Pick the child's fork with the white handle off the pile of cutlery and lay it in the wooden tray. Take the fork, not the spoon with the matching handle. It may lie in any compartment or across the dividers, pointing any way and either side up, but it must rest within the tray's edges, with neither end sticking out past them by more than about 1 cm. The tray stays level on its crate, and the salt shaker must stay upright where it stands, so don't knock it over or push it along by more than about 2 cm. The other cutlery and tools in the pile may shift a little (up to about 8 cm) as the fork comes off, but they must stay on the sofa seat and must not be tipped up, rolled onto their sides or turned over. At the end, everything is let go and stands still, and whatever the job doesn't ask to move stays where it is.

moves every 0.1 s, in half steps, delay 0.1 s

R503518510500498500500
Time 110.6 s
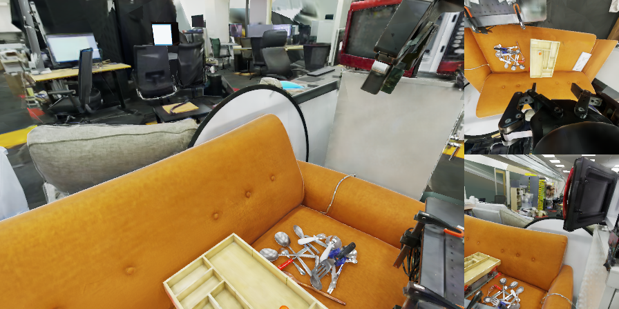C530 R552527336469595501433479429086e687460296

R505534522500496498500
R508556538502492498500
R507572552502490498500
R507578558502488500500
R507582560502488498500
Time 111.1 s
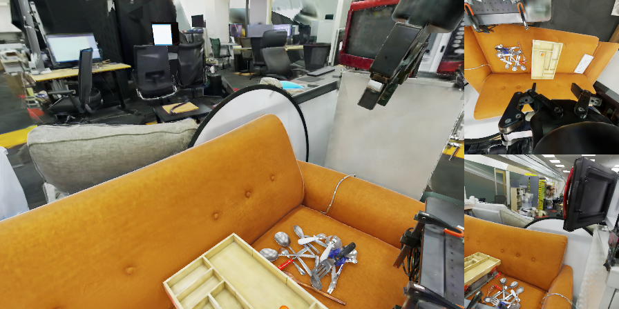C530 R554534340471596500434480427086e685459297

R509582560504486498500
R509582562504486498500
R505560548504488498500
R505562550506488498500
R505564554506486498500
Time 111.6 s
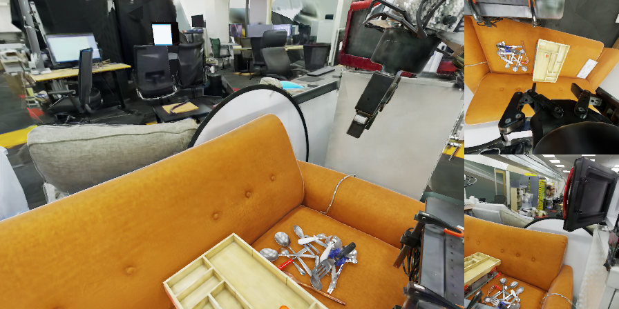C530 R556549349473596498440481423086e680456302

R507574562506484498500
R507560552506488498500
R507564554506486496500
R507568554506484496500
R509576560506482496500
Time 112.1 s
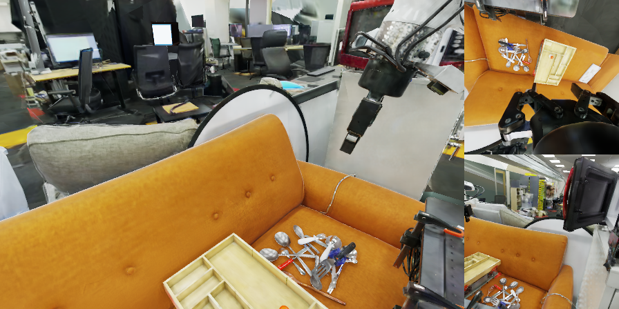C530 R558561356475597497445483418086e673453307

R507562552506486498500
R507566554506486496500
R507568556506484496500
R507576562506482496500
R507562552506486496500
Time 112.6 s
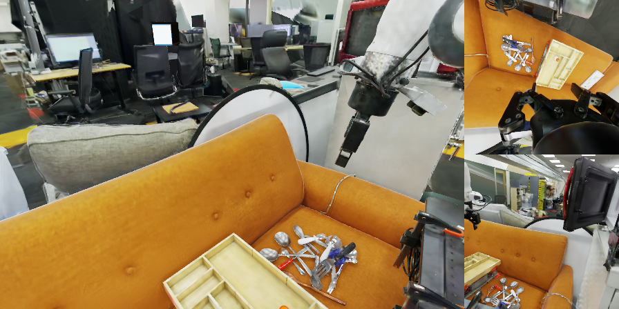C530 R560573364477597496453485413086e663451314

R505566552506484496500
R503568554506482496500
R501574560506480496500
R497560550504486498500
R495564552502486498494
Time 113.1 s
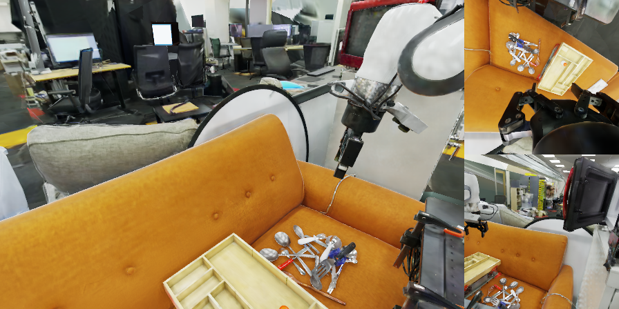C530 R564585372481598496461489409086e652450322

R493568554502484498494
R493576560504480498495
R491562549504484498500
R491566551504484498500
R491570555504484498500
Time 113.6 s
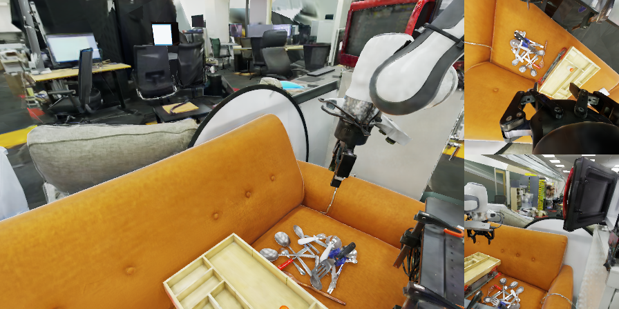C530 R566597379484599495470491405080e640452330

R493578562504482496500
R493564554504486498500
R495568558504486496493
R497572562504484498493
R498578566506482498495
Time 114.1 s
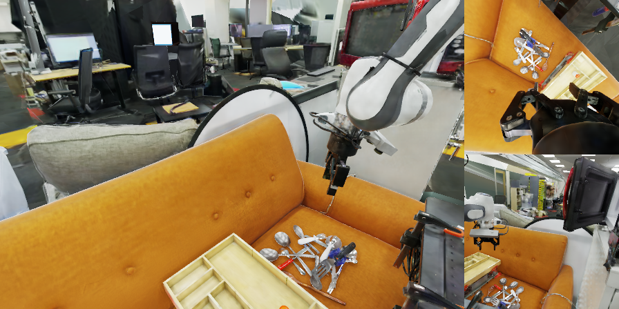C530 R567609386488599495479492403076e628457338

R495564556504486498500
R495570554504486498500
R493572556504486498500
R495580562504484498500
R493566552504486500500
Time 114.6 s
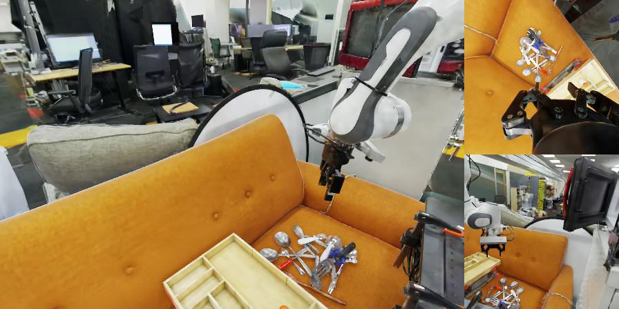C530 R569621394491600495488494401073e619464347

R493570556504486500492
R493574558504486500492
R495580562504484500494
R495566552504486500500
R495572554504486500500
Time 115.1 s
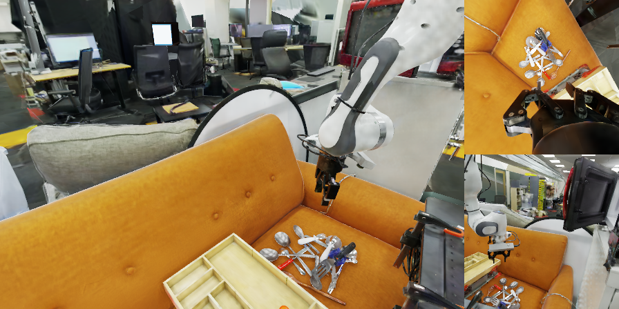C530 R571634402494600495497495400065e612473357

R495576556506484498500
R495584560506482498500
R493568552506486500500
R495574552504486500494
R495580552504486500494
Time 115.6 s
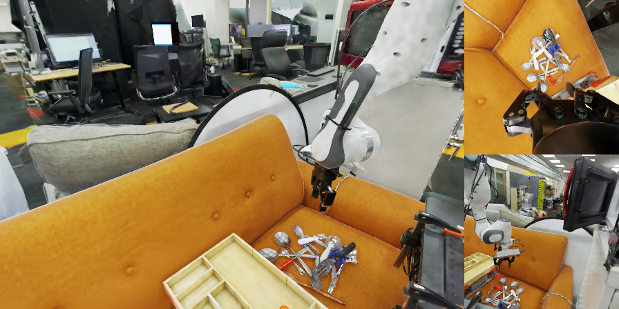C530 R573646409497600496505496400065e607484365

R495588554504484500495
R492572546506486500500
R492580544506486500500
R492584542506486500500
R492594544504486500500
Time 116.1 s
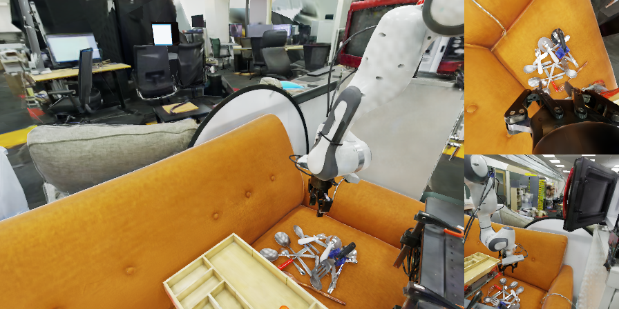C530 R574659415499600496512497401059e604496372

R492576540504488500500
R494582540504488500500
R492586540506488500500
R494596540506488500500
R494578536506490502500
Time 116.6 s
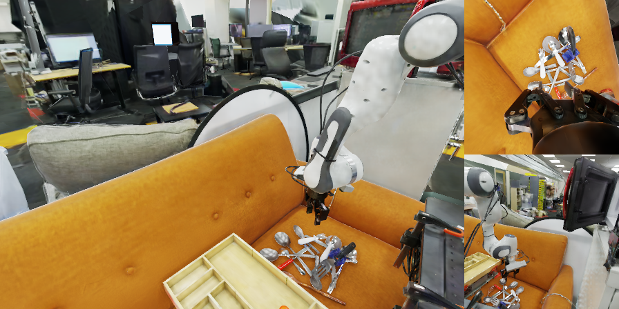C530 R575673418501600496518496402059e602508377

R494580534506492502500
R494574532506494502500
R492570530504496502500
R492564528504496504500
R492554528504498504500
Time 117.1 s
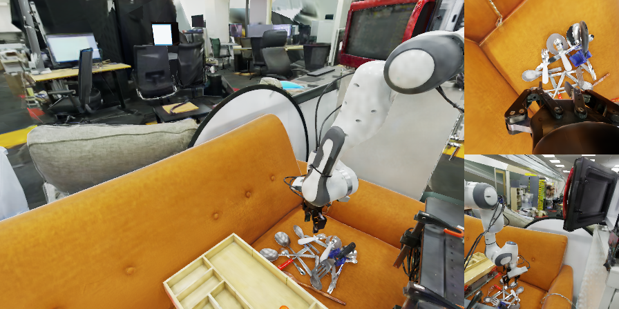C530 R575686420502600497521497402059e600521379

R491538526504498504500
R489532523504498504500
R489526521504498504500
R489526519
R489526517
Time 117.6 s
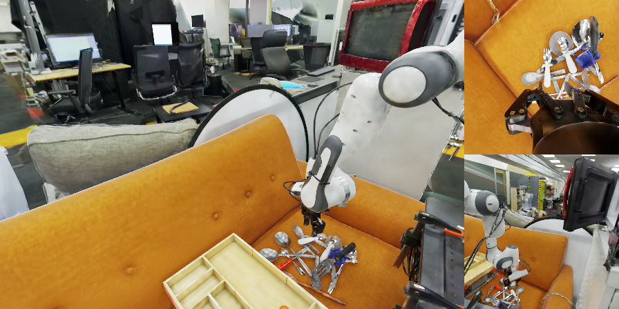C530 R576693421502600497521497402059e601528380

R491526517
R491526517
R491522517
R491516517
R491510517
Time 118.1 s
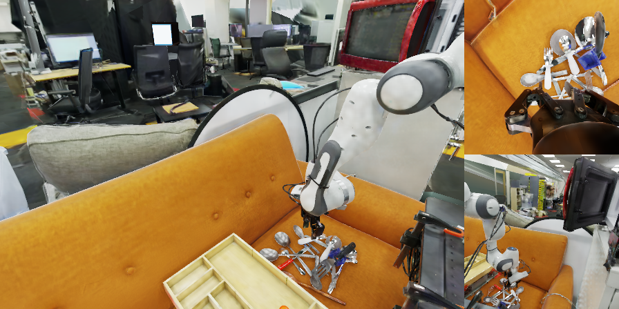C530 R576696421503600497522497402059e601531380

R491506517
R491504517
R493504512
R494504506
R496502502
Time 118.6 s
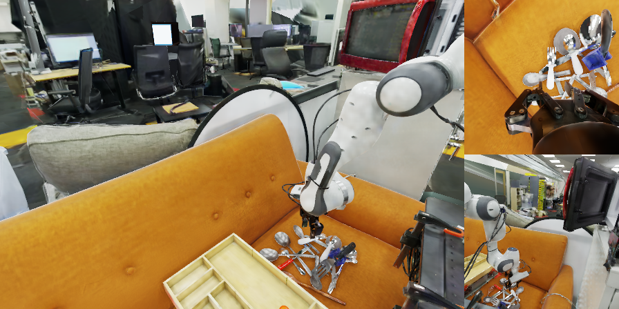C530 R575697423501600499522499403059e601532381

hold
hold
hold
hold
hold
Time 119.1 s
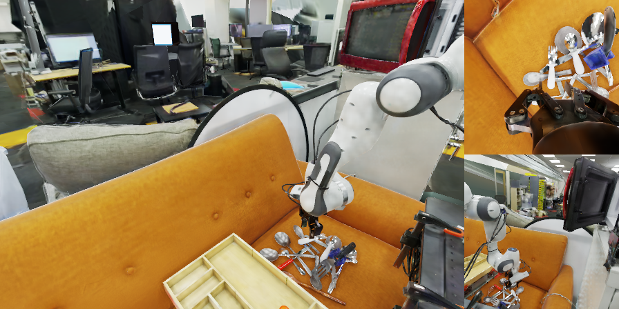C530 R574697423501600499522499403059e601533381

hold
R488508495500498500486
R474518491500496500486
R469542490500496498480
R469566488500496498490
R479568491500496498492
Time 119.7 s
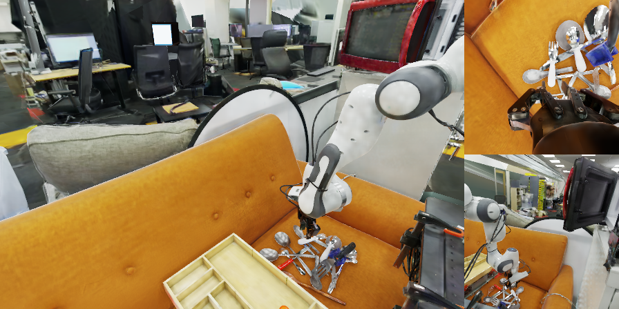C530 R571699422500600499523499403041e601535380

R490564495
R496546500
R496530506
R496520506
R498514506
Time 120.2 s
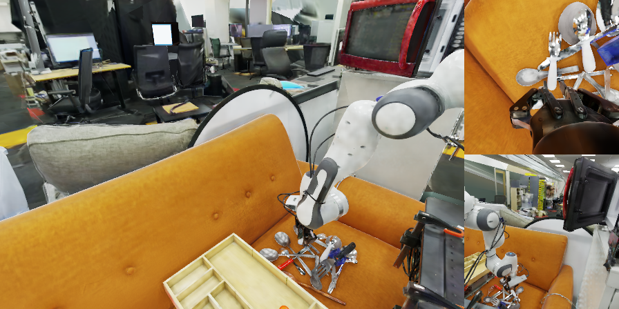C530 R569709421499600500524500403037e601545379

R500510502
R502508502
R502504500
R504504500
R504502500
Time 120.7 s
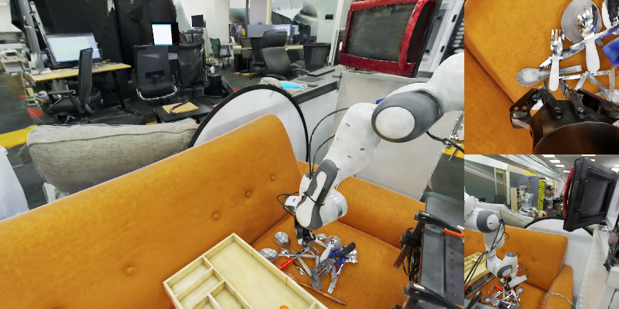C530 R569710422499600500524500403037e601546379

R504502500
R504502498498500496462
R504502500498500496462
R502500500500500496465
R500500500500500498475
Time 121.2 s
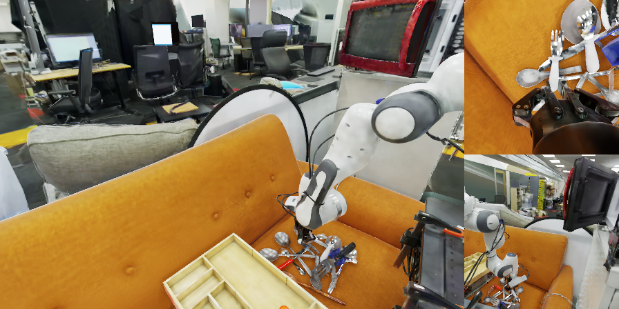C530 R569710422500600499524499403024e601547378

R500500498500500498476
R500500498500500500476
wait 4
R502488500
R502478500
R502450500
R502422500
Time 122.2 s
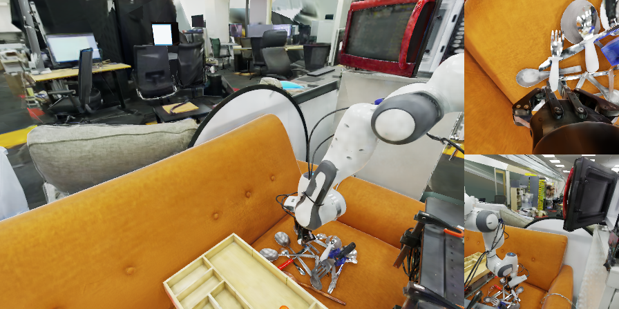C530 R569710422501600499524499403024e600546378

R502404498
R506394494
R509416489
R513440483
R515462483
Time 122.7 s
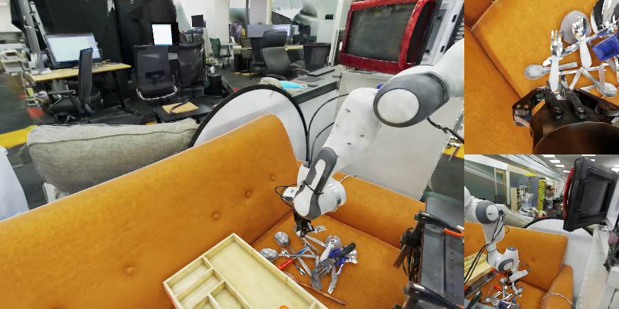C530 R567699424501600500524500403024e599537379

R513474483
R511480485
R507480490
R506480492
R502484494
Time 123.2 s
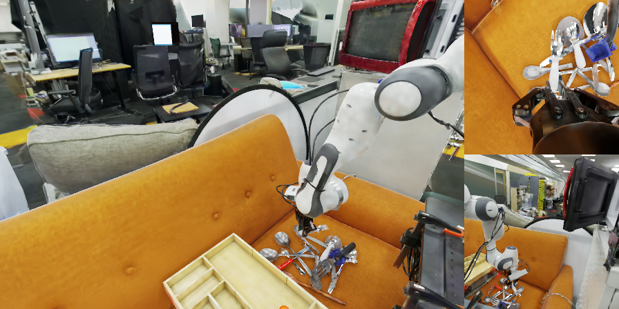C530 R569697422502600499524499403024e599533379

R502490496
R500496496
hold
R498504500
R498506502
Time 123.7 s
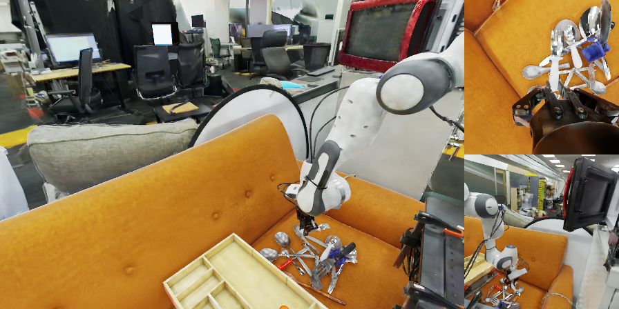C530 R570694421501600499524499403024e599530379

R498504504
R498504504
R498504504
R496504502
R496504502
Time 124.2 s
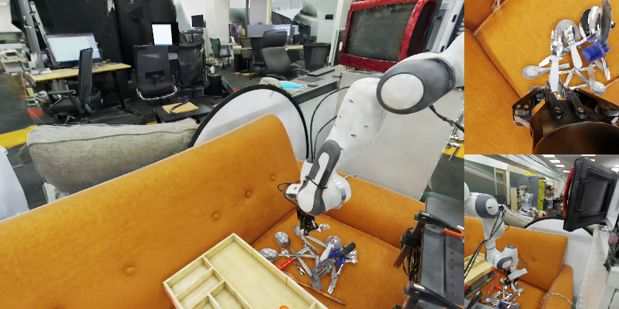C530 R570694421501600499524499403024e599530379

R496504502
R496504502
R498504504
R498504504
R498506502
R500506502
R500506500
R500506500
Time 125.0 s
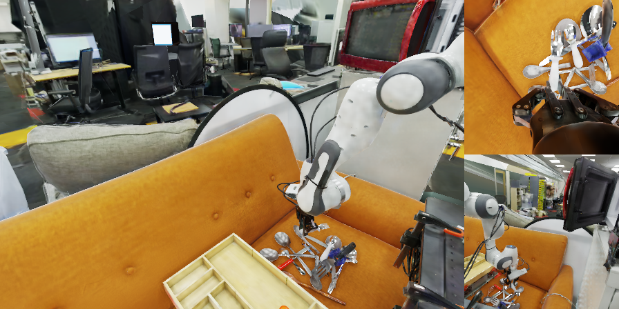C530 R569695421501600499524499403024e599531379

hold
hold
hold
hold
hold
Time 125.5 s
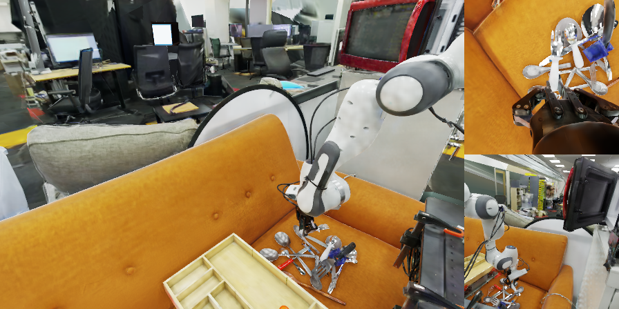C530 R569695422501600499524499403024e599530379

hold
R498478496
R494460492
R485420485500506498490
R477382473500514498490
R468352456498524496490
R465334440496532494490
R485370443496528492490
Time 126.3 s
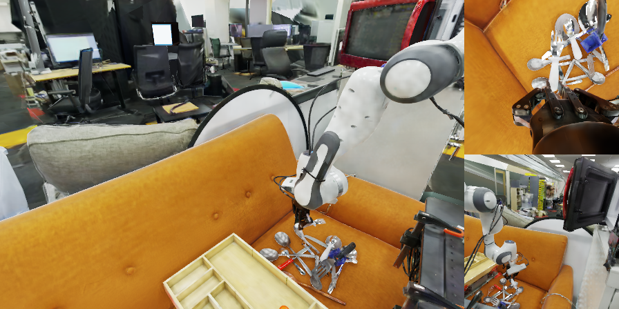C530 R562684422499600501520501402024e598522376

R482374433493532490490
R478380425493538490490
R461384414493546490490
R443384403496550492490
R441404401496548492490
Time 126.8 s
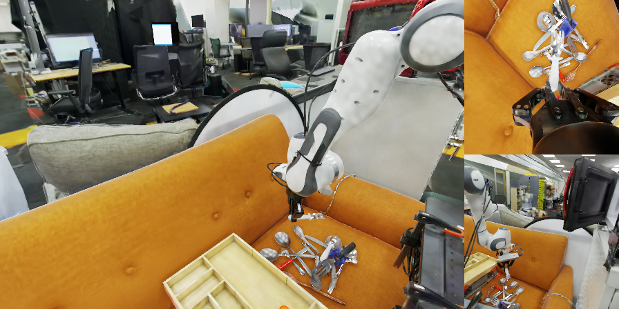C530 R552665413501600500500500400024e593506365

R445424405496544492490
R453442414496540492490
R479460441496530494490
R475470445496530494490
R469476444494532494490
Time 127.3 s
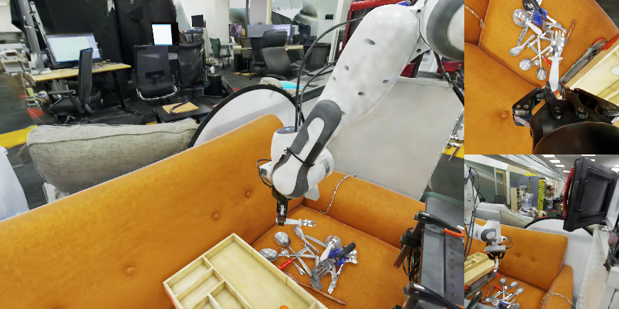C530 R538655398502600500480500402024e587498350

R453478436494536494490
R459480446496528496490
R453484444496528496490
R451490443496528496490
R443494437496532494490
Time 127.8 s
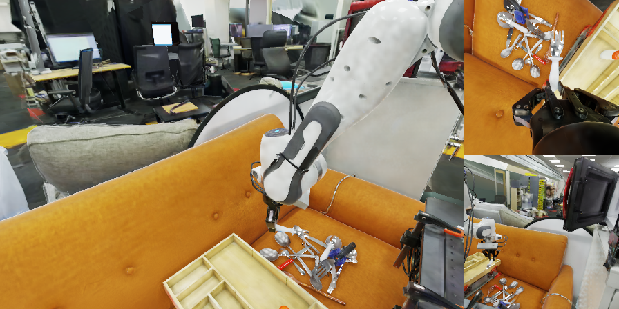C530 R529653389503600498466499406024e585498343

R455498452496526494490
R451510451498524494490
R449522451498524496490
R441530445498528496490
R456526456498522496490
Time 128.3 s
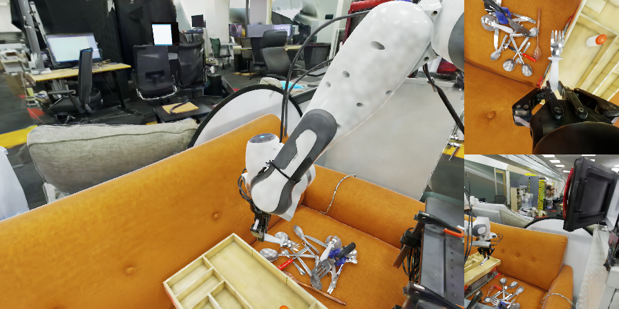C530 R519653379504600497454499411024e582501337

R460542460498518496490
R462556464498514494490
R460570464496514494490
R468556472496512496490
R475566477496510496490
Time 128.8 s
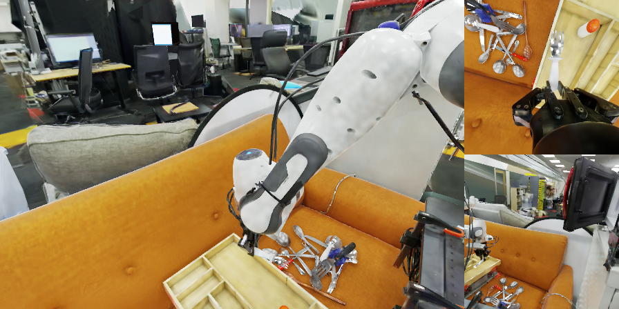C530 R511661373504600497448500415024e578510334

R481568481496508498490
R483568481496508498490
R485564483496508498490
R485546487496508498490
R487538489496508500490
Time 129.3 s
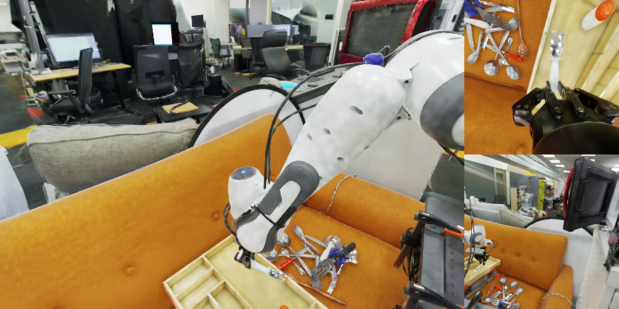C530 R509673370505600497447501415024e575521333

R489530491496508500490
R491528490496508500490
R492524492496508500490
R494524492494506500490
R494520492494506500490
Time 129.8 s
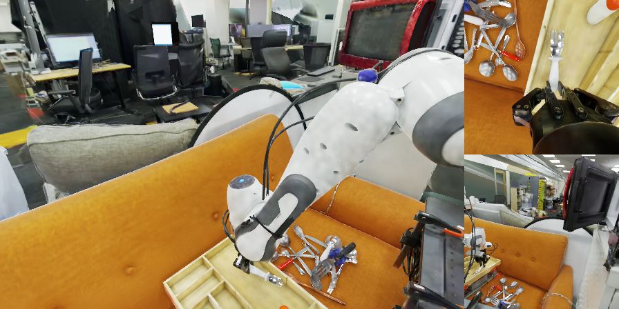C530 R508678370506600498447501415024e575527333

R494520492494508500490
R496520492494508500490
R496516492496508500490
R496510492496508500490
R496504492496506500490
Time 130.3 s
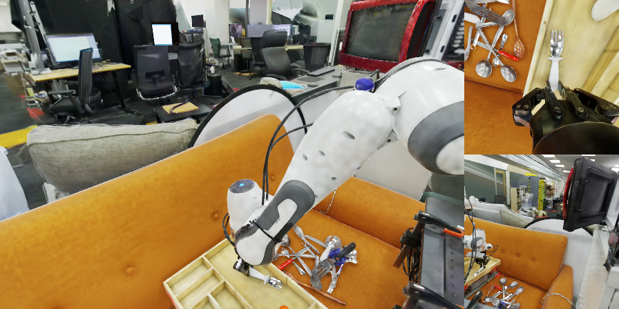C530 R508682370506600498447501415024e575530334

R496502492496506500490
R496500492496506500490
R498500492496506500490
R500500494496504500490
R502500496
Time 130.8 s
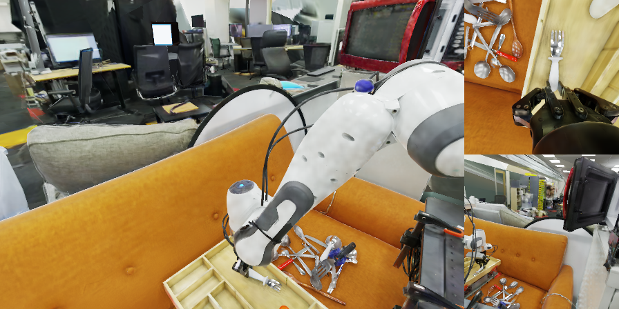C530 R507682370505600497446500416024e575531334

hold
hold
hold
hold
R500500498500500500524
